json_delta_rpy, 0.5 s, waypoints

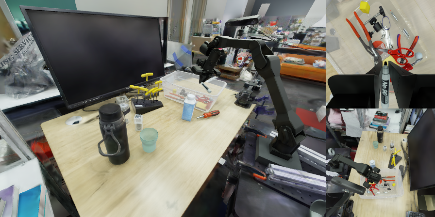R 444 -220 157, 25 1 -97, -59 -79 -15, 8. Camera 231 575 463, 43 -71 -55, -84 -55 5

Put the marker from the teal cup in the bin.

{"arm": {"position": {"x": 21.4, "y": -24.2, "z": -106.5}, "rotation": {"roll": 4.6, "pitch": 1.8, "yaw": -10.1}, "grip": 0.00}}
